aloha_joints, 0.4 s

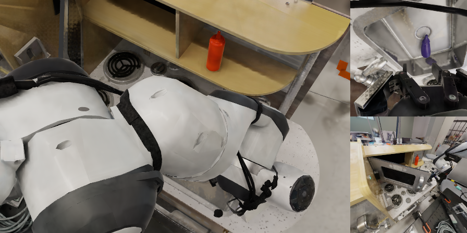R joints -27 64 -5 -88 58 128 -143, 584 -206 40, 21 57 -79, -93 36 1, 52. Camera 232 -315 913, 40 28 -87, 57 -82 0
[-0.464, 1.117, -0.082, -1.531, 1.004, 2.231, -2.501, 0.60]

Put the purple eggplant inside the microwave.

[-0.399, 1.107, -0.093, -1.593, 0.947, 2.317, -2.551, 0.60]
